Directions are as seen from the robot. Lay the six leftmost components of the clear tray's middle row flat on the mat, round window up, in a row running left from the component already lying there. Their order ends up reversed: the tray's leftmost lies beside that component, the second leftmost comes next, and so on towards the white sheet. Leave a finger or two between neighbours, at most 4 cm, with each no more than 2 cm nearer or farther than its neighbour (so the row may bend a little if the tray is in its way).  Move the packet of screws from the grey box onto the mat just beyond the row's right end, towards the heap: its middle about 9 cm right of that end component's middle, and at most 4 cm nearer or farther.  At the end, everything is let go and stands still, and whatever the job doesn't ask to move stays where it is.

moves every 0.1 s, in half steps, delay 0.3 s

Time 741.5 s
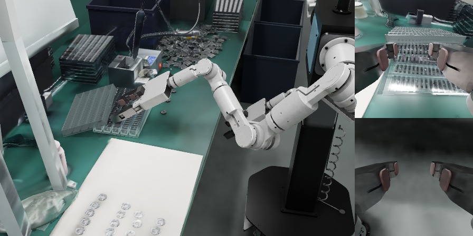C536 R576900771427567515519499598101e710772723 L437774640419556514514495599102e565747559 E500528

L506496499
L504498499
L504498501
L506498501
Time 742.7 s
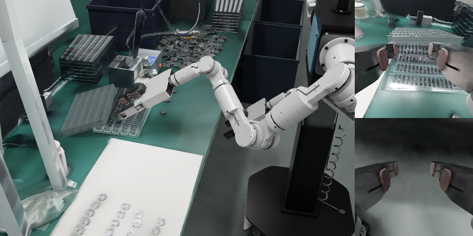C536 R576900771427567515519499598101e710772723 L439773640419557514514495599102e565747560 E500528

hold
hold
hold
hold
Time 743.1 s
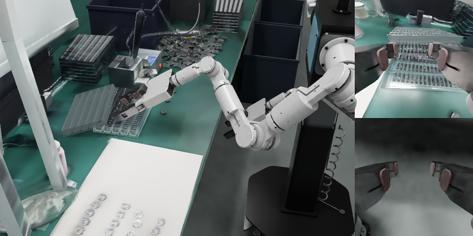C536 R576900771427567515519499598101e710772723 L440773639419557514514495599102e565748559 E500528

L500502500
L500504502
L498506502
L498504500
L500504500
L500506500
L500506500
L500504500
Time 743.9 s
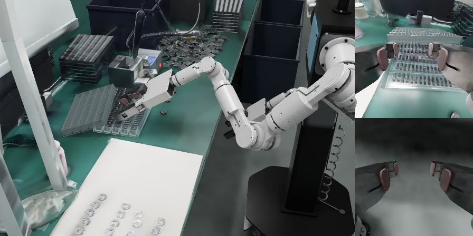C536 R576900771427567515519499598101e710772723 L440773640419556515514495599102e566748559 E500528

L500504500
L500506500
L500506500
hold
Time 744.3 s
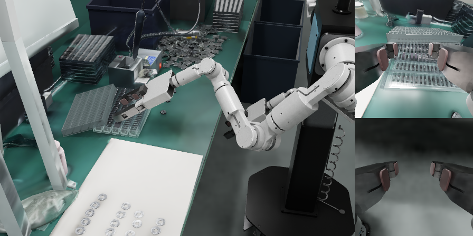C536 R576900771427567515519499598101e710772723 L440774640419556515514495599102e566749559 E500528

L502504500
L502504500
L500504500
hold
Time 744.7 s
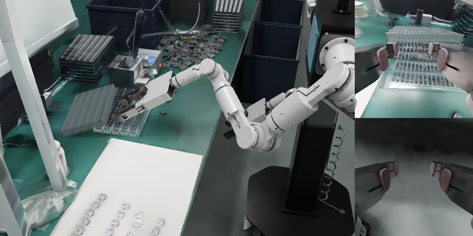C536 R576900771427567515519499598101e710772723 L440775640419556515514495599102e566749559 E500528

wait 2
L498502500
L496504503
L496504501
hold
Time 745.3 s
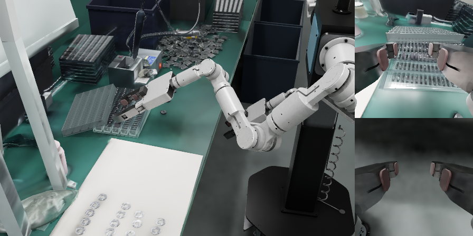C536 R576900771427567515519499598101e710772723 L439775640418556515514495599102e566749559 E500528

L496502501
L494502501
L496502501
L496502501
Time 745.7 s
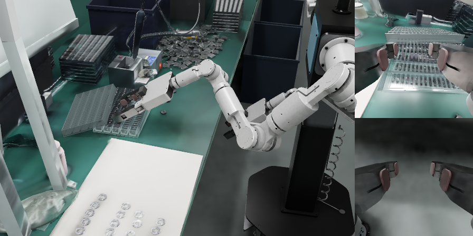C536 R576900771427567515519499598101e710772723 L438775640418555515515496599102e566749559 E500528

L496502501
L496502501
L496502501
L496502501
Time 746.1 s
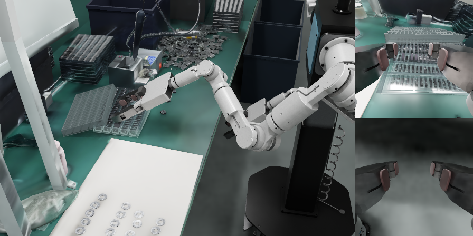C536 R576900771427567515519499598101e710772723 L437776640418555515515496599102e566749559 E500528

hold
hold
L502500500
L504500499
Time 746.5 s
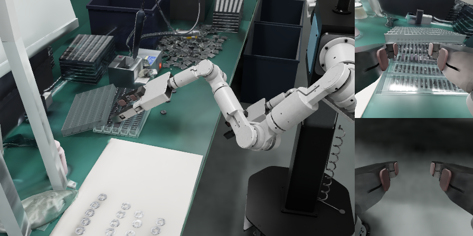C536 R576900771427567515519499598101e710772723 L437776640418556515515496599102e566748559 E500528

hold
hold
L498502502
L496504501
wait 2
L502500500
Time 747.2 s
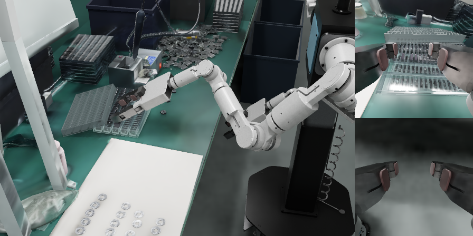C536 R576900771427567515519499598101e710772723 L437776640418555515515496599102e566748559 E500528

L504498499
hold
hold
L498502502
L496502503
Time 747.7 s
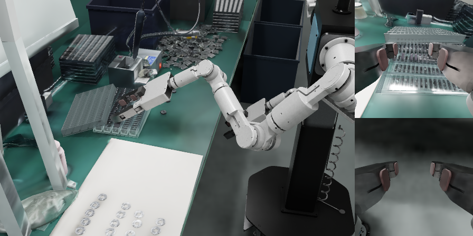C536 R576900771427567515519499598101e710772723 L437776640418556515515495599102e566748559 E500528

hold
hold
hold
L502500500
L504498499
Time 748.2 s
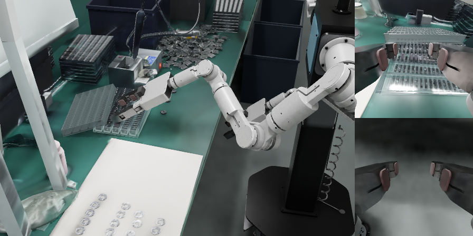C536 R576900771427567515519499598101e710772723 L437776641418556515515495599102e566748559 E500528

hold
hold
L498502500
L496504501
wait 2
L500500500
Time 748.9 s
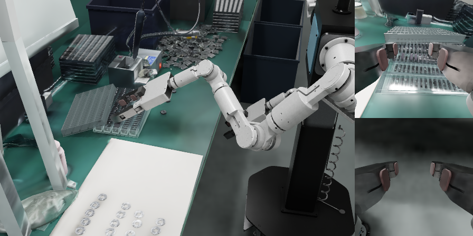C536 R576900771427567515519499598101e710772723 L437776641418556515515495599102e566748559 E500528

hold
hold
hold
hold
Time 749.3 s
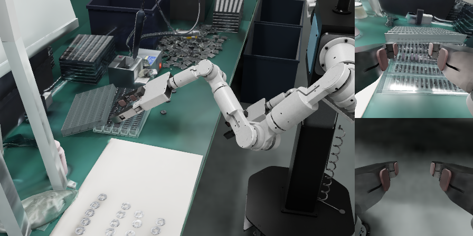C536 R576900771427567515519499598101e710772723 L437776640418556514514496599101e566748559 E500528

L500498500498500502500
L502496502
L502492500
L502488500
L504486499
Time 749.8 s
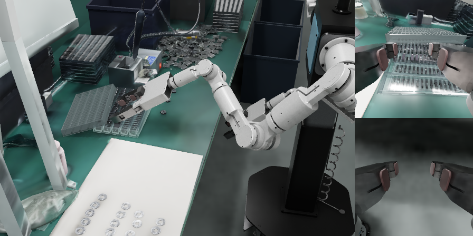C536 R576900771427567515519499598101e710772723 L437775639418555514514496599101e565748559 E500528

L506484501
L506488501
L506492499
L506498499
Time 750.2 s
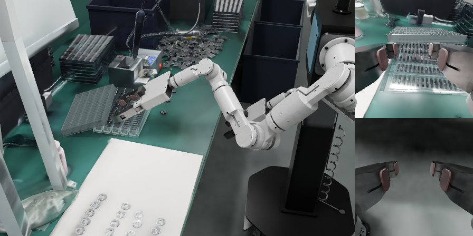C536 R576900771427567515519499598101e710772723 L438774639418556513513496599102e565748560 E500528

L504502499
hold
hold
hold
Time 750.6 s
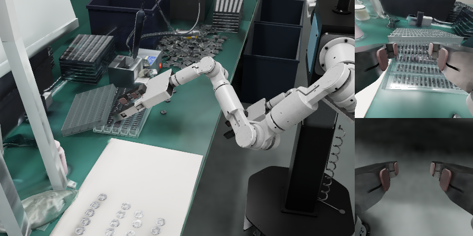C536 R576900771427567515519499598101e710772723 L439772639418556514514496599102e565748560 E500528

hold
L498502500
L498506502
L500506502
L500506502
hold
L500504500
L500504500
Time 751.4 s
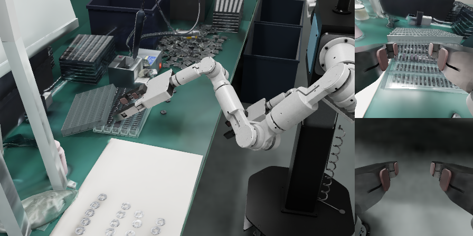C536 R576900771427567515519499598101e710772723 L439773640418556514514496599102e566748560 E500528

L500506500
L500504500
L500504500
L498506500
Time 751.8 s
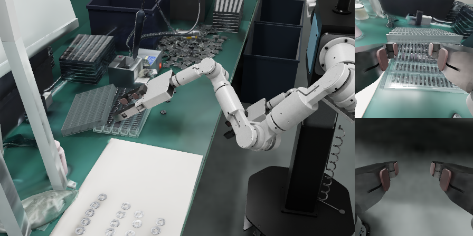C536 R576900771427567515519499598101e710772723 L439774640418556514514496599102e566749560 E500528

L498506500
hold
L500502500
L500504502
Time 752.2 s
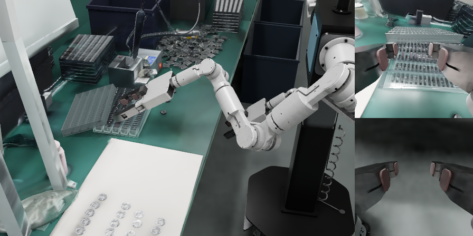C536 R576900771427567515519499598101e710772723 L439775640418556514514496599102e566749559 E500528

hold
hold
hold
hold
